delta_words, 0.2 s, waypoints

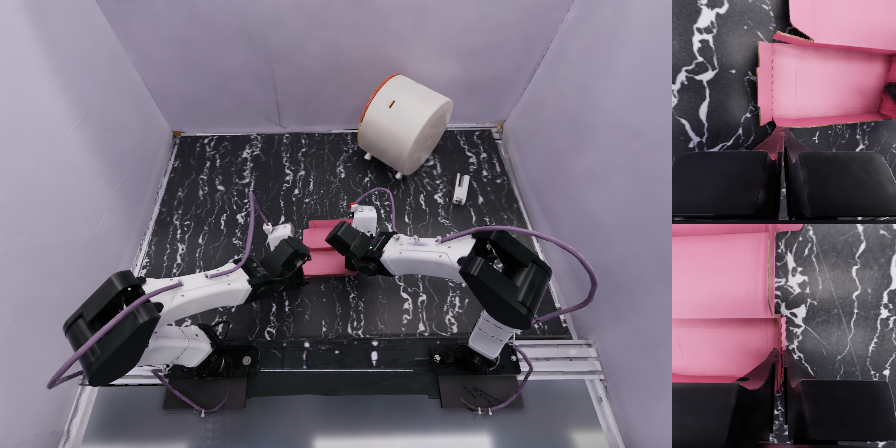R 50 826 384, -7 79 61, 100 5 4, 6. L -96 828 332, 19 80 57, 95 -29 8, 0. Camera 856, 0 86 51, 100 0 0

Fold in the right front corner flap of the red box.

R close 4 L right 6 away 10 cw 2 tipright 1
